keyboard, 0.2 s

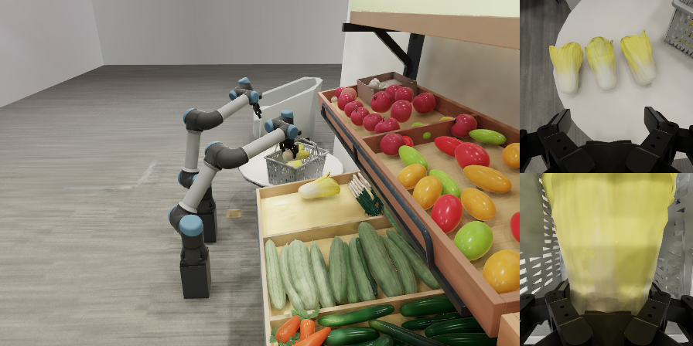R 191 869 2023, 9 99 7, 74 -2 -67, 72. L 4 743 2508, 42 90 9, -3 12 -99, 85. Camera 1091, 0 44 90, 100 0 0

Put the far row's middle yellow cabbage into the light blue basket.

R> d4 f6 w1 l1 x39
